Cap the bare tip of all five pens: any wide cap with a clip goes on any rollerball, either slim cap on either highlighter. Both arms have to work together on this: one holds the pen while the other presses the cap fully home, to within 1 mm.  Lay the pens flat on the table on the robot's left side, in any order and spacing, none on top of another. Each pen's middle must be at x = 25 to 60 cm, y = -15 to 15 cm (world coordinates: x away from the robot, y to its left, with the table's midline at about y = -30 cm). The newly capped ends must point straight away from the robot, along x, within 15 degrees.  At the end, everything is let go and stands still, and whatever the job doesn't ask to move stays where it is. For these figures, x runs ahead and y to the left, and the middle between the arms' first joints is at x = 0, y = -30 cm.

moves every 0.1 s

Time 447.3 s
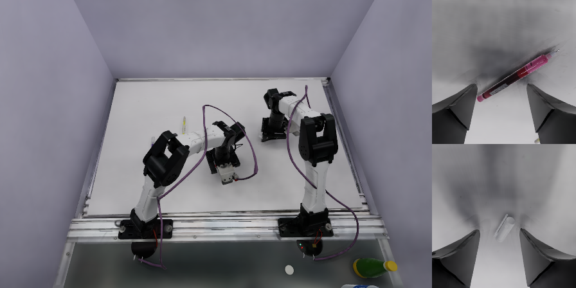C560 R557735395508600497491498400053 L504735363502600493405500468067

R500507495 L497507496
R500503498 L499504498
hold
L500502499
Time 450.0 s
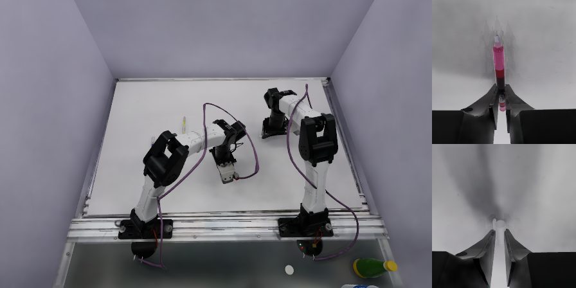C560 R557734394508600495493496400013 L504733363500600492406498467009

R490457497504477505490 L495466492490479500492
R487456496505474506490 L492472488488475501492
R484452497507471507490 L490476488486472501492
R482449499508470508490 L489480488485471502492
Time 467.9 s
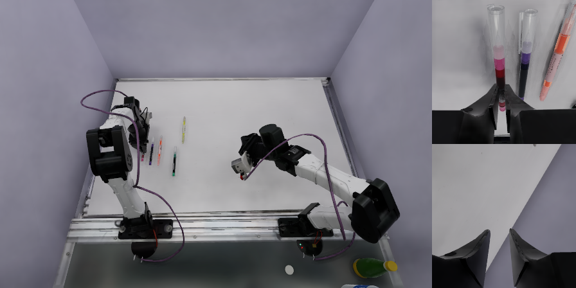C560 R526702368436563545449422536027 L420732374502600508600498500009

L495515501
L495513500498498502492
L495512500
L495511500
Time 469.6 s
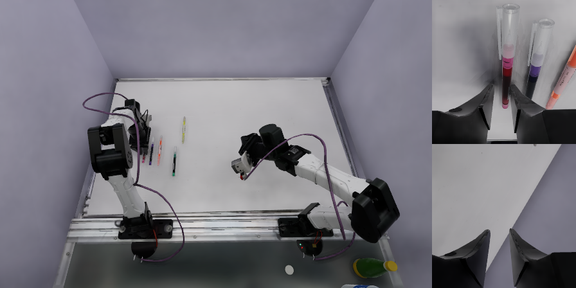C560 R526702368436563545449422536027 L418737374500600506600500502023

L501497501
L501497501
L501496501
L501495501
L501486501
L501477501
L501459500
L500443502
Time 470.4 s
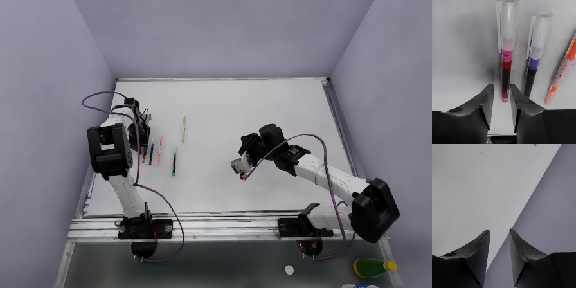C560 R526702368436563545449422536027 L418733374501600504600499502023

L500428496
L501419489
L502424480
L502432473
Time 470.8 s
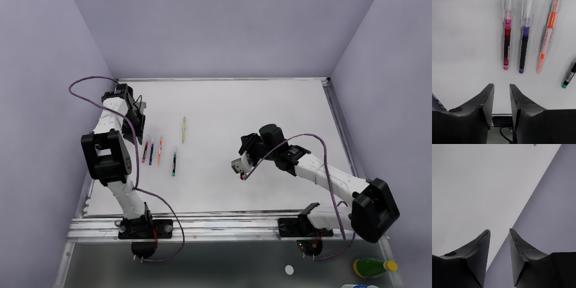C560 R526702368436563545449422536027 L418715375500600508600500502023

L503455475
L502473481
L502485488
L502489494
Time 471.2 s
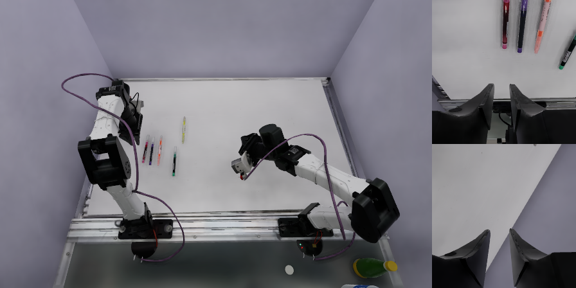C560 R526702368436563545449422536027 L418707369500600505600499503023

L501489498
L501489499
L501490501
L501491501
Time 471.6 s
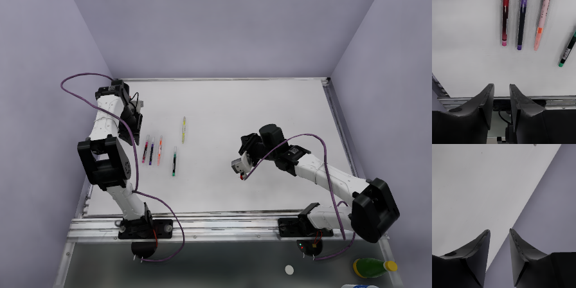C560 R526702368436563545449422536027 L418705369500600505600499503023

L500493501
L501497501
hold
L501502501
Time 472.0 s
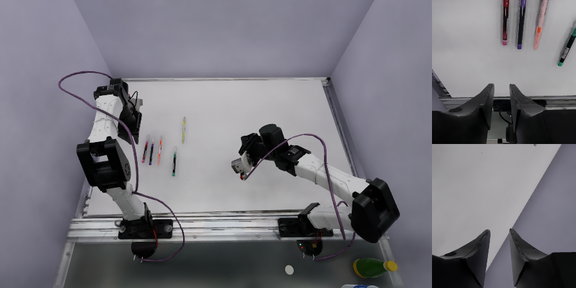C560 R526702368436563545449422536027 L418703369500600507600500503023

L501502501
L501502501
L501502501
L501502500
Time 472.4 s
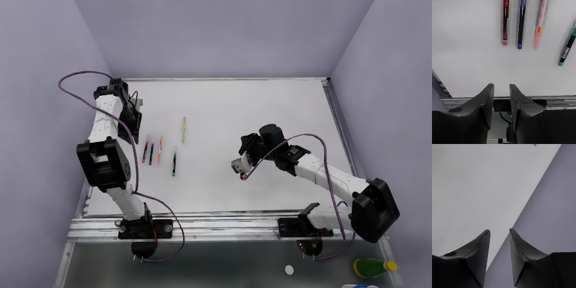C560 R526702368436563545449422536027 L418703369500600507600500502023

L501502501
L501502500
L501502501
L501502500
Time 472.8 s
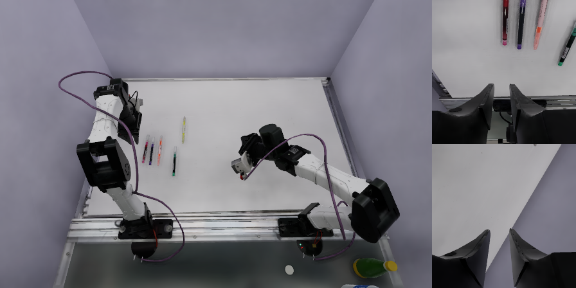C560 R526702368436563545449422536027 L418703369500600507600500502023

hold
hold
hold
hold
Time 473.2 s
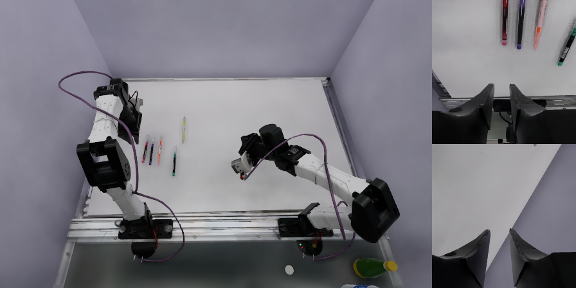C560 R526702368436563545449422536027 L418703369500600507600499502023

hold
hold
hold
hold
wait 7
done
